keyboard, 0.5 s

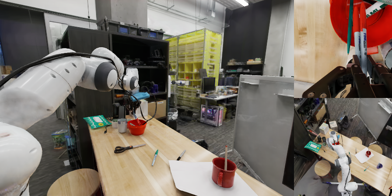R -104 316 1049, -1 98 22, -81 12 -57, 18. Camera 460, 0 19 98, 100 0 0

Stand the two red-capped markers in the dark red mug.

> a1 r40 s4 x18
